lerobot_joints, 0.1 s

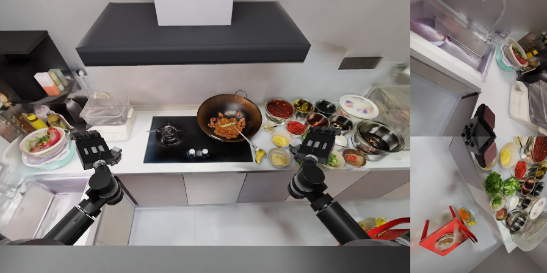R joints 122 -78 -126 -69 -63 63 66, 624 -501 379, 77 12 -63, 13 -99 -3, 117, tips -37 85 167, 69 210 227, 65 238 202, 65 257 170. L joints 59 79 128 68 65 -65 112, 603 493 363, 74 -16 -66, -18 -98 4, 122, tips -34 -91 164, 70 -223 214, 64 -250 188, 61 -267 155. Torso joints 321. Base. Camera 112 -1 1162, 62 0 -79, 0 -100 0
{"right_j1.pos": 122.3, "right_j2.pos": -78.5, "right_j3.pos": -126.0, "right_j4.pos": -68.7, "right_j5.pos": -63.0, "right_j6.pos": 63.2, "right_j7.pos": 65.6, "right_grip.pos": 100, "right_thumb_x.pos": -37.2, "right_thumb_y.pos": 84.6, "right_thumb_z.pos": 166.8, "right_index_x.pos": 68.8, "right_index_y.pos": 210.4, "right_index_z.pos": 226.9, "right_middle_x.pos": 65.1, "right_middle_y.pos": 238.2, "right_middle_z.pos": 202.2, "right_ring_x.pos": 64.7, "right_ring_y.pos": 257.3, "right_ring_z.pos": 169.8, "left_j1.pos": 59.4, "left_j2.pos": 79.2, "left_j3.pos": 127.7, "left_j4.pos": 68.2, "left_j5.pos": 64.7, "left_j6.pos": -65.2, "left_j7.pos": 112.0, "left_grip.pos": 100, "left_thumb_x.pos": -34.3, "left_thumb_y.pos": -91.2, "left_thumb_z.pos": 164.0, "left_index_x.pos": 70.1, "left_index_y.pos": -223.5, "left_index_z.pos": 214.4, "left_middle_x.pos": 64.4, "left_middle_y.pos": -249.7, "left_middle_z.pos": 188.4, "left_ring_x.pos": 61.3, "left_ring_y.pos": -266.9, "left_ring_z.pos": 155.1, "t1.pos": 321.0, "forward.pos": 0.0, "left.pos": 0.0, "turn_left.pos": 0.0}

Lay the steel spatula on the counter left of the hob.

{"right_j1.pos": 122.3, "right_j2.pos": -78.5, "right_j3.pos": -126.0, "right_j4.pos": -68.7, "right_j5.pos": -63.0, "right_j6.pos": 63.2, "right_j7.pos": 65.6, "right_grip.pos": 100, "right_thumb_x.pos": -37.3, "right_thumb_y.pos": 84.6, "right_thumb_z.pos": 166.8, "right_index_x.pos": 68.8, "right_index_y.pos": 210.3, "right_index_z.pos": 226.9, "right_middle_x.pos": 64.9, "right_middle_y.pos": 238.1, "right_middle_z.pos": 202.2, "right_ring_x.pos": 64.7, "right_ring_y.pos": 257.3, "right_ring_z.pos": 169.8, "left_j1.pos": 59.4, "left_j2.pos": 79.2, "left_j3.pos": 127.7, "left_j4.pos": 68.2, "left_j5.pos": 64.7, "left_j6.pos": -65.2, "left_j7.pos": 112.0, "left_grip.pos": 100, "left_thumb_x.pos": -34.3, "left_thumb_y.pos": -91.2, "left_thumb_z.pos": 164.0, "left_index_x.pos": 70.0, "left_index_y.pos": -223.4, "left_index_z.pos": 214.4, "left_middle_x.pos": 63.8, "left_middle_y.pos": -249.6, "left_middle_z.pos": 188.4, "left_ring_x.pos": 60.7, "left_ring_y.pos": -266.7, "left_ring_z.pos": 155.0, "t1.pos": 321.0, "forward.pos": 8.8, "left.pos": -3.1, "turn_left.pos": -0.1}
